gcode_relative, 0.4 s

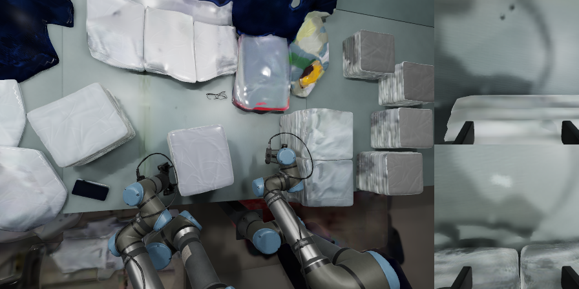R 384 -435 60, -6 -46 -89, 99 -13 0, 88. L 309 179 61, 9 -45 -89, 98 20 0, 88. Camera 453 196 1081, 1 -23 -97, -1 -97 23

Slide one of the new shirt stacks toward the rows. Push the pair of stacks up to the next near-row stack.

T1 G91 G1 X0.1 Y-31.5 Z-0.3
T2 G91 G1 X-3.5 Y-54.9 Z0.4 A-0.3 B0.1 C7.6 S87.6
